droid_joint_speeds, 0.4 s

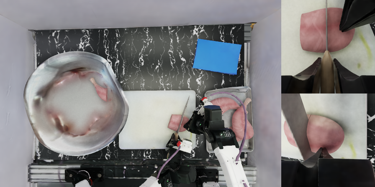R joints 5 97 63 -50 -17 24, 282 -222 56, 9 28 -96, -29 -91 -29, 0. L joints -76 126 89 -15 -44 -40, 224 -171 52, 78 -26 -56, -31 -95 2, 20. Camera 455 0 852, -2 1 -100, 0 -100 -1

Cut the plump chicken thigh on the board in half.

[0.00, 0.00, 0.00, 0.00, 0.00, 0.00, 1.00, 0.00, 0.01, 0.01, 0.00, 0.00, -0.01, 1.00]
